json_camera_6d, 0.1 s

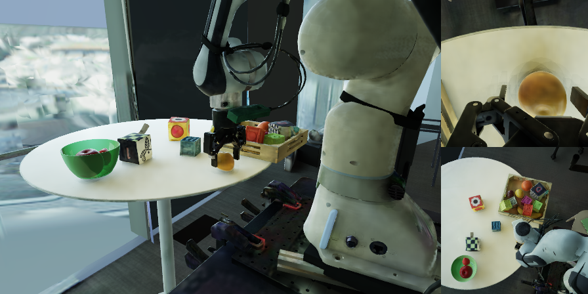R 14 48 827, 0 95 31, -74 21 -64, 85. Camera 325, 0 -95 -31
{"arm": {"position": [0.014, 0.048, 0.827], "rotation": [0.677, 0.226, -0.701, -0.736, 0.205, -0.645], "gripper": 0.085}}

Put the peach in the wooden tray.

{"arm": {"position": [0.014, 0.048, 0.827], "rotation": [0.677, 0.226, -0.701, -0.736, 0.205, -0.645], "gripper": 0.080}}
